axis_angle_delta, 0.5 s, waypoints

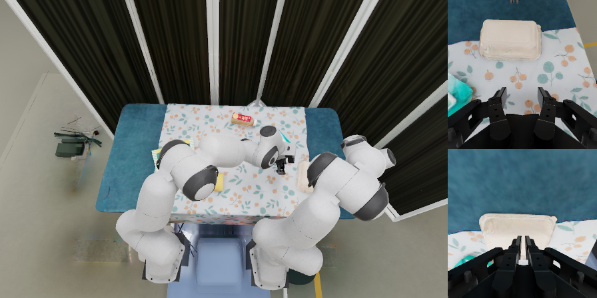R 382 -550 96, 8 43 -90, -99 16 -1, 8. L 403 -319 122, -8 -41 -91, -99 17 1, 50. Camera -104 -12 1237, 47 1 -88, 5 -100 2

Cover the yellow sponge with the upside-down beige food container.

right position: 0.9 -2.0 -1.5; rotation: 0.93 0.13 -0.34 2.7; gripper: 0.8
left position: 1.6 -6.6 -3.1; rotation: -0.99 -0.09 -0.08 2.9; gripper: 5.0
